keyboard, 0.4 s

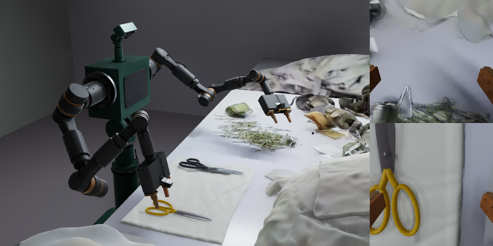R -79 718 1206, 24 97 -10, -37 0 -93, 72. L 480 663 1856, 26 54 -80, -93 -8 -36, 72. Camera 815, 0 34 94, 100 0 0

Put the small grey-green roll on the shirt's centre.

L> d53 f62 w59 k1 q3 j1
